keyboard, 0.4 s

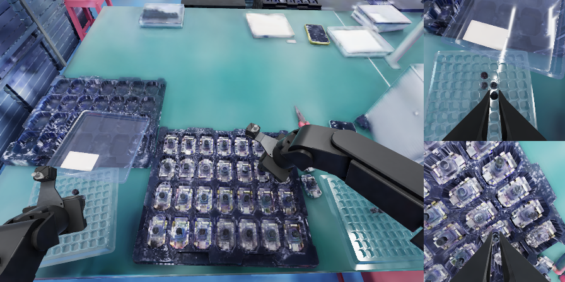R 149 476 242, -26 94 22, 57 -3 82, 12. L -306 489 140, -11 81 57, 98 0 19, 14. Camera 518, 2 83 56, 100 -3 0

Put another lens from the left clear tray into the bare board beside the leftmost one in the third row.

R> d1 f2 w1 e16 x7 L> x11
